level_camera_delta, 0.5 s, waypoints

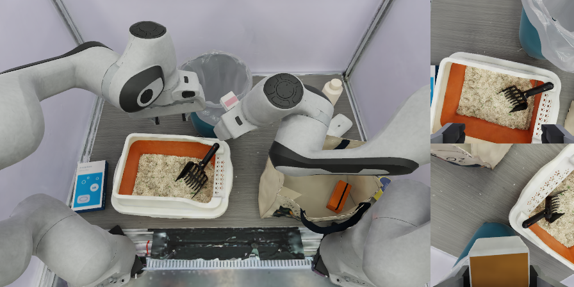R 63 630 442, -19 90 40, -84 7 -54, 34. L -141 611 436, -2 100 -3, 99 2 15, 66. Camera 956, -2 86 50, 100 3 0

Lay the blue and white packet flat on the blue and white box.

R484484499474457477496 L595454538504427495501
